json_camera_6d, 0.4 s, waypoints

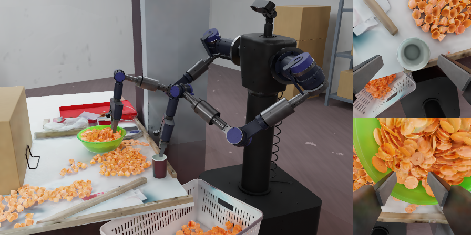R -364 66 2113, -16 95 27, -35 -31 88, 52. L -77 159 1797, -24 91 33, -7 -36 93, 90. Camera 913, 0 -94 -34
{"right": {"position": [-0.364, 0.066, 2.113], "rotation": [-0.923, -0.045, -0.381, -0.350, -0.308, 0.884], "gripper": 0.052}, "left": {"position": [-0.077, 0.159, 1.797], "rotation": [-0.968, -0.201, -0.151, -0.071, -0.355, 0.932], "gripper": 0.090}}

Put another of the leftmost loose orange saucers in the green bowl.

{"right": {"position": [-0.244, 0.080, 2.102], "rotation": [-0.933, 0.029, -0.358, -0.348, -0.316, 0.883], "gripper": 0.051}, "left": {"position": [0.023, 0.170, 1.721], "rotation": [-0.968, -0.201, -0.148, -0.069, -0.354, 0.933], "gripper": 0.090}}
